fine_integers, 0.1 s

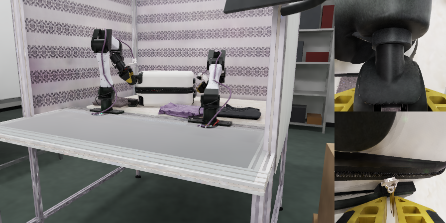R 535 -47 86, 12 89 -43, 91 8 42, 5. L 224 283 159, 19 -54 -82, -95 -31 -2, 44. Camera -1213 -687 312, 88 44 -20, 45 -89 0
53486,-4702,8606,-13285,-18858,-12940,499,22376,28289,15934,21880,-16011,7043,4352

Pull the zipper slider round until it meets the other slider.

56142,-3614,7756,-13168,-18545,-13563,0,20960,28647,16065,21829,-16434,6198,0
